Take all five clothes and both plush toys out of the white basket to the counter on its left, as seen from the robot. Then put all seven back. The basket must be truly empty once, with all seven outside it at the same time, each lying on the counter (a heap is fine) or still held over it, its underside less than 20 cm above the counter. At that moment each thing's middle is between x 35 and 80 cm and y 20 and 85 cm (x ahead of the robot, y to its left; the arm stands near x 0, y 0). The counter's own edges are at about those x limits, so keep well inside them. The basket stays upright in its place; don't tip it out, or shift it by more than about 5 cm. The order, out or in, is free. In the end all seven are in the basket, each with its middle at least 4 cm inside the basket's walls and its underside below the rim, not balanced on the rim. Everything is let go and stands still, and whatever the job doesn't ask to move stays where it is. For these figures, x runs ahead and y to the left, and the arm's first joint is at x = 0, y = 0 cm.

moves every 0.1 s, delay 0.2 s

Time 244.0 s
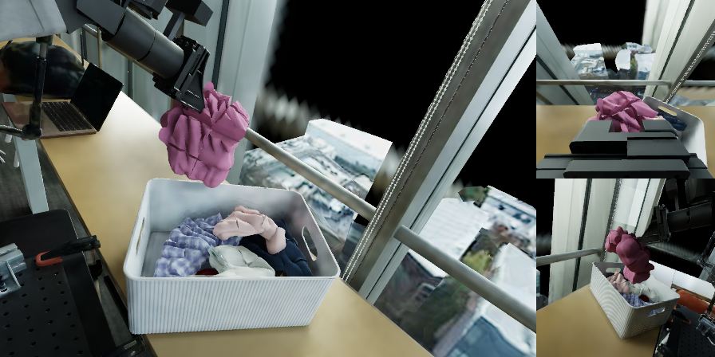C529 R484546385568545558565501424011

R547528461503526508490
R534553476498521513490
R523571484494518517490
R513576488491513518490
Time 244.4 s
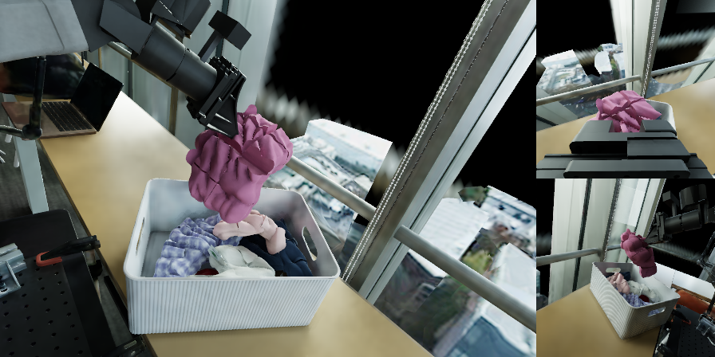C529 R501553371578549539542507409011

R508576489490511518490
R505569491490507516490
R505565491490506514490
R505556491492504511490
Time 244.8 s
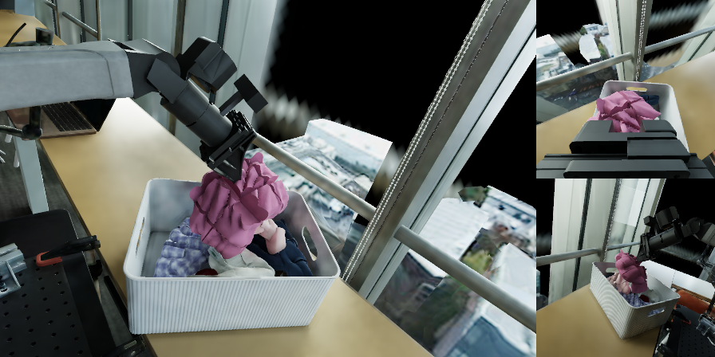C529 R504576371571565527533504406011

R505547491494504508490
R504534490496504505490
R505529491497503503490
R507522493498503501535
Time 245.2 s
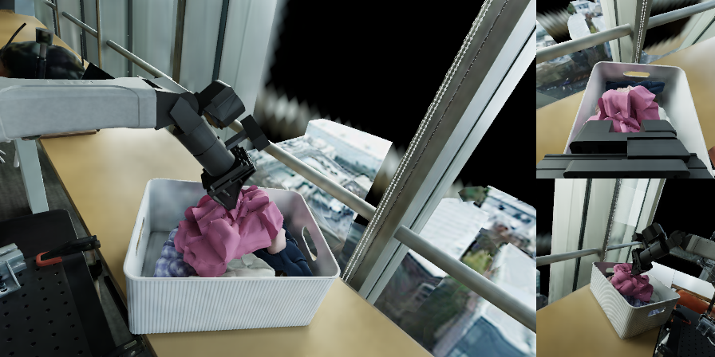C529 R504590371565573522531500405011

R507516493499503500535
R507511494500503500531
R506510494499503500509
R506507495
